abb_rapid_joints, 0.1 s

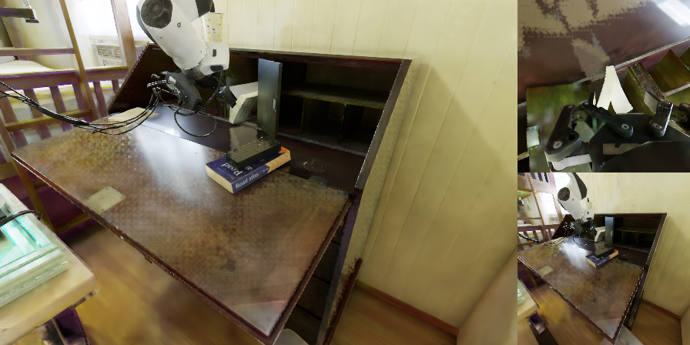R joints 0 18 -14 -126 117 155 -104, 633 -135 103, 75 16 -65, 11 93 36, 90. Camera 2 -688 289, 73 48 -48, 56 -83 2
MoveAbsJ [-0.1,17.6,-13.8,-125.7,116.5,155.5,-104.2], vmax, fine, tool0;
g_MoveTo 89.6;

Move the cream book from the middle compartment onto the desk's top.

MoveAbsJ [0.4,19.6,-14.2,-123.4,119.5,156.0,-106.5], vmax, fine, tool0;
